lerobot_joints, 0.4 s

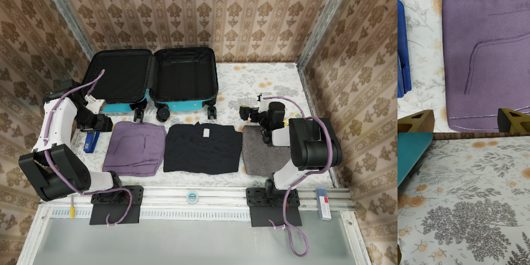R joints -1 90 22 44 -13 2, 383 -259 91, 89 24 -39, 21 -97 -13, 93. L joints 16 73 61 -69 5 19, 224 367 151, 18 -4 -98, 0 -100 4, 46. Camera -189 -40 855, 50 3 -87, 2 -100 -2
{"right_j1.pos": -0.8, "right_j2.pos": 89.6, "right_j3.pos": 22.0, "right_j4.pos": 44.4, "right_j5.pos": -13.3, "right_j6.pos": 2.2, "right_grip.pos": 100, "left_j1.pos": 16.1, "left_j2.pos": 72.7, "left_j3.pos": 61.4, "left_j4.pos": -69.0, "left_j5.pos": 5.4, "left_j6.pos": 19.2, "left_grip.pos": 50}

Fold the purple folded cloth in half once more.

{"right_j1.pos": -0.8, "right_j2.pos": 89.6, "right_j3.pos": 22.0, "right_j4.pos": 44.4, "right_j5.pos": -13.3, "right_j6.pos": 2.2, "right_grip.pos": 100, "left_j1.pos": 20.1, "left_j2.pos": 88.8, "left_j3.pos": 51.8, "left_j4.pos": -53.5, "left_j5.pos": 3.2, "left_j6.pos": 26.4, "left_grip.pos": 36}
